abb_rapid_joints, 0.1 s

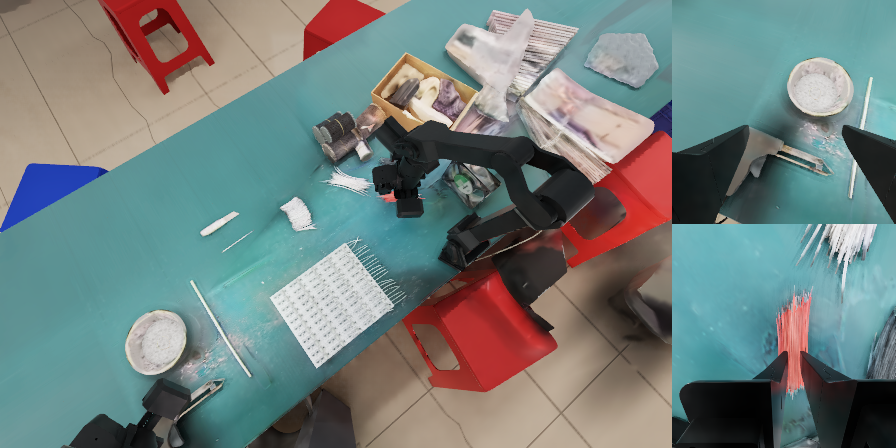R joints -18 83 41 -48 0 -54, 199 -378 26, 0 0 -100, 58 -81 0, 11. L joints 1 79 60 -35 1 0, 361 314 162, 59 0 -81, 1 -100 1, 86. Camera 150 3 785, 18 -27 -95, -84 -55 -1
T_ROB_R: MoveAbsJ [-18.3,83.0,40.9,-47.6,0.2,-53.9], vmax, fine, tool0;
T_ROB_R: g_MoveTo 10.9;
T_ROB_L: MoveAbsJ [0.8,78.7,59.9,-35.0,0.6,0.1], vmax, fine, tool0;
T_ROB_L: g_MoveTo 85.6;

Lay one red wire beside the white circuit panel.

T_ROB_R: MoveAbsJ [-18.3,83.9,39.8,-45.6,0.2,-54.2], vmax, fine, tool0;
T_ROB_R: g_MoveTo 10.2;
T_ROB_L: g_MoveTo 85.8;
